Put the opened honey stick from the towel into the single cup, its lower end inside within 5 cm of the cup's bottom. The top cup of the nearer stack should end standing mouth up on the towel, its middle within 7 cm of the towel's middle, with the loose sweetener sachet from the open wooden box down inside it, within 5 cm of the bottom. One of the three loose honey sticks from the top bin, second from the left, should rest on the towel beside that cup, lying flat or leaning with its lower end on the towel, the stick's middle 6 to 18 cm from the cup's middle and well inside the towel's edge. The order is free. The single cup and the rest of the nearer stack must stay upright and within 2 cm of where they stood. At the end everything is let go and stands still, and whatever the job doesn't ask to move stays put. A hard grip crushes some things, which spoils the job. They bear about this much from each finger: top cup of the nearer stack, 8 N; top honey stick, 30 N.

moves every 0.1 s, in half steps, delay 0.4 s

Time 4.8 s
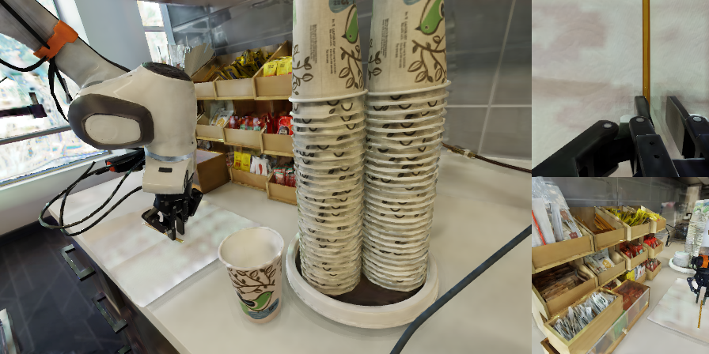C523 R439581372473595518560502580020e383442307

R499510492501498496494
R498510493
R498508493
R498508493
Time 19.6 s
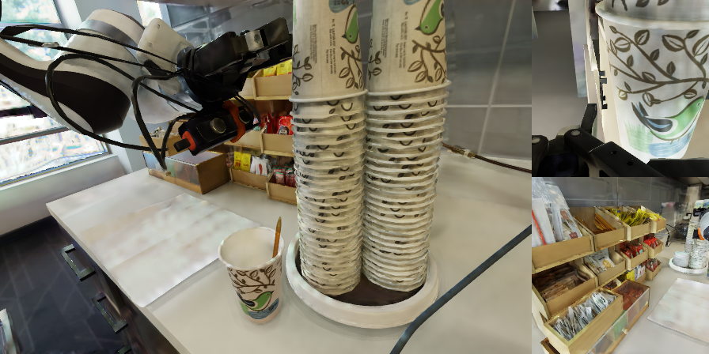C523 R515492329584480449552501585088e365444322

R503508502
R500510503
R500512503500500500486
R500514503500500500486
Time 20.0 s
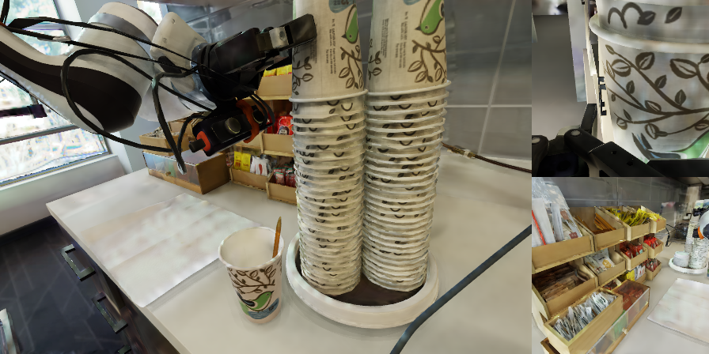C523 R521492327584482449552500586088e370443319

R500520503502500501490
R502524501
R502526501
R500526500
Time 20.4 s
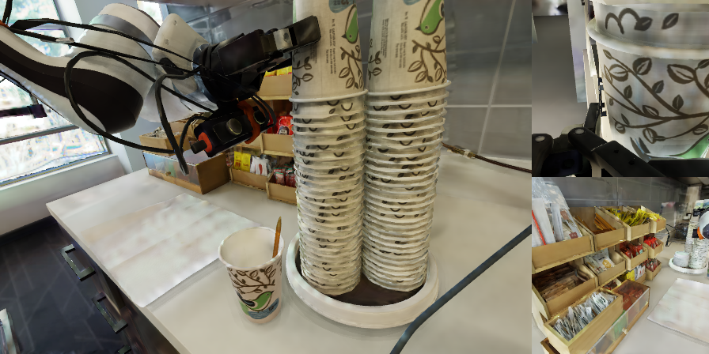C523 R521493327584482449552500586080e371443319

R500528500
R498522499
R497518500
R497512500
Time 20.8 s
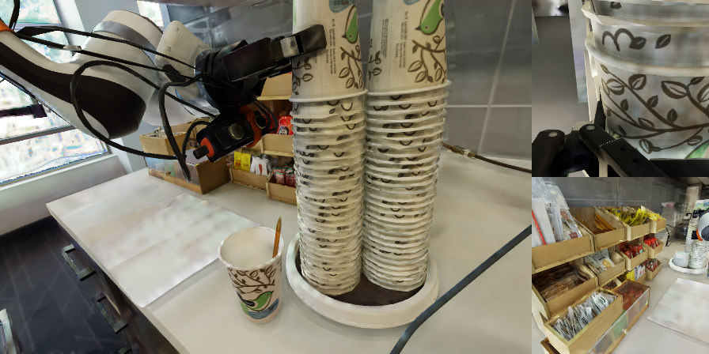C523 R521495327584482449552500585074e374443317

R496510502
R494508501
R496508499
R496508499
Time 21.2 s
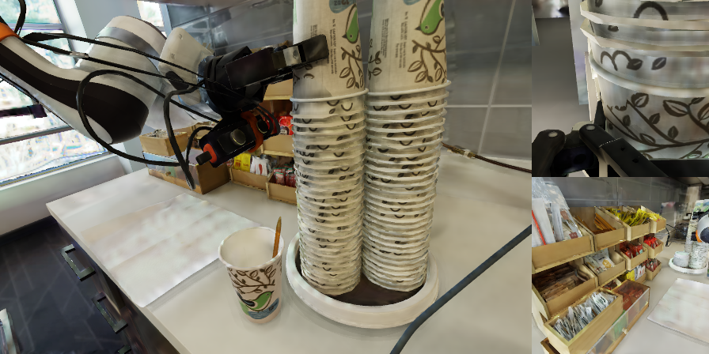C523 R522497327584483449552500585074e376443316

R496508499
R497506500
R497504500
hold
hold
